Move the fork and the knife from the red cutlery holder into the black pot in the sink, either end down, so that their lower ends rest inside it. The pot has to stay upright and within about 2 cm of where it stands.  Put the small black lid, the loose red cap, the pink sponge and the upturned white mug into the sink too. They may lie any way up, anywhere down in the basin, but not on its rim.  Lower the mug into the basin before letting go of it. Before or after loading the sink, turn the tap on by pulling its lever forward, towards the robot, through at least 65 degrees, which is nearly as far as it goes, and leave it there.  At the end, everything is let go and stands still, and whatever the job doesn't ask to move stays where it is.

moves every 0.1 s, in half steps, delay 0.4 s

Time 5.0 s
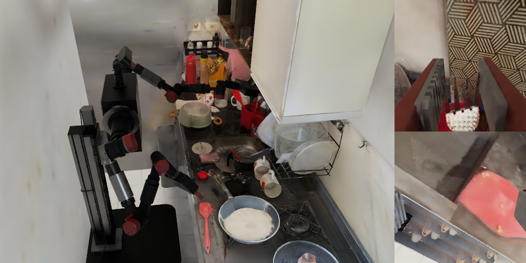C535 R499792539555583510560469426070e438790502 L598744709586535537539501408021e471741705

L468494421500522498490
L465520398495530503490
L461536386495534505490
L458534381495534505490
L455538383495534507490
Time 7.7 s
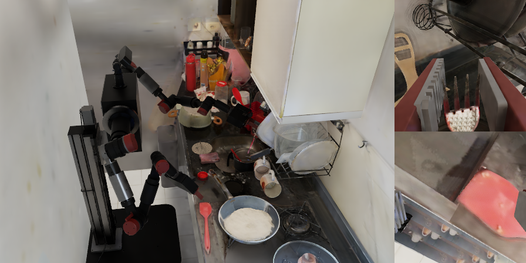C535 R499792539555583510560469426070e438790502 L583754626586531459457500410021e464754696

L498552498
L500542500
L500536500e498502500
L500522500502500500524e502498502
L500504500502500500524
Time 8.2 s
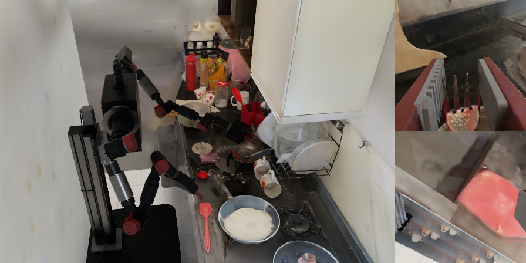C535 R499792539555583510560469426070e438790502 L583781626586532460457500410021e458762694

L500500500500500500519
L500500500500500500507
hold
hold
hold
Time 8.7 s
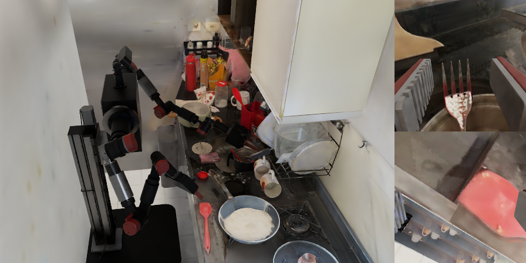C535 R499792539555583510560469426070e438790502 L583787626586532460457500410041e458763693

hold
hold
hold
hold
L485480510
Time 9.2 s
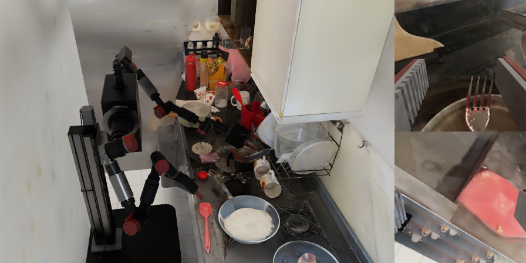C535 R499792539555583510560469426070e438790502 L583787626586532460457500410045e458763694

L469460518
L466446546499498508500
L468432570500494512500
L484444591504490519495
L502444605503490523495
L515450613503488525494
L519456614503486523495
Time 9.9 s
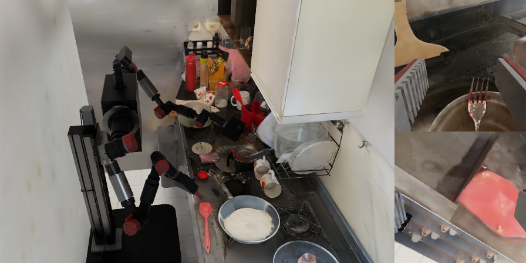C535 R499792539555583510560469426070e438790502 L577777632585535460458499409045e458767703

L519454614501486524487
L517458611499486524489
L516456617497484524495
L514460617495484524500
L510462616491482521500e517442523
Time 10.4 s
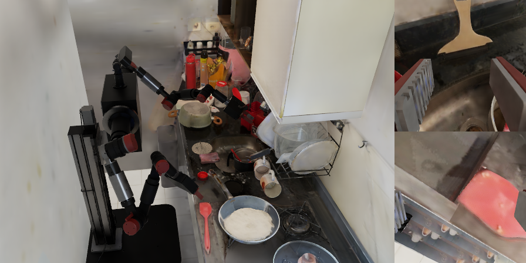C535 R499792539555583510560469426070e438790502 L578765657580551470468494406037e466758716

L508466618487480522500e513442520
L502476617479476521500
L498482617475472519500
L491494614468468514500
L481506608460466511500
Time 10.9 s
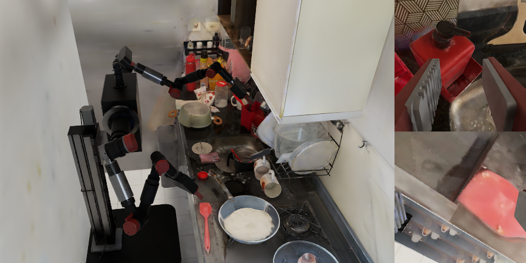C535 R499792539555583510560469426070e438790502 L582754689571567478484485402027e473741725

L481522594463470507500
L485528583467472506500
L490534557479482505500
L494538531492492503500
L498522514
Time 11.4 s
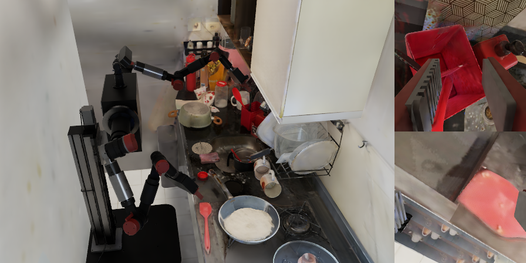C535 R499792539555583510560469426070e438790502 L580751722566572477517456412027e472735736

L499506504
hold
hold
hold
hold
